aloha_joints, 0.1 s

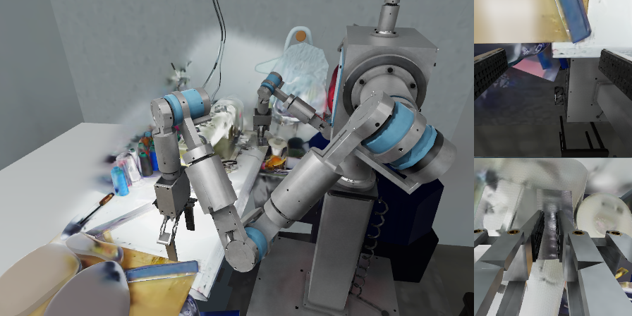R joints 113 -94 -88 -98 -41 106 58, 403 -483 47, 14 -57 -81, -97 -24 0, 13. L joints -122 -80 109 -116 -32 141 -36, 409 399 168, -1 -2 -100, 0 -100 2, 92. Camera 123 890 754, 24 -82 -52, -96 -28 -1
[-2.131, -1.390, 1.897, -2.029, -0.557, 2.453, -0.633, 0.99, 1.981, -1.635, -1.542, -1.714, -0.714, 1.855, 1.019, 0.14]

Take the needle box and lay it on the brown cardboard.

[-2.131, -1.390, 1.897, -2.029, -0.557, 2.453, -0.633, 0.99, 1.979, -1.631, -1.540, -1.711, -0.709, 1.849, 1.020, 0.33]
